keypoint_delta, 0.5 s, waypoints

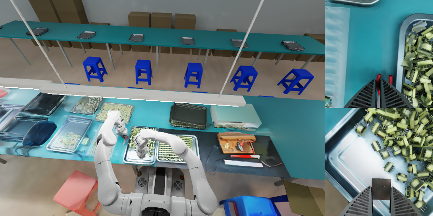R -148 1223 526, -5 100 7, 77 0 64, 38. L -347 1227 720, 0 100 9, 100 0 2, 8. Camera 1260, 2 74 68, 100 -3 0

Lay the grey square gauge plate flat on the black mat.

R501496501504500504494500495 L498483500492499497509499497
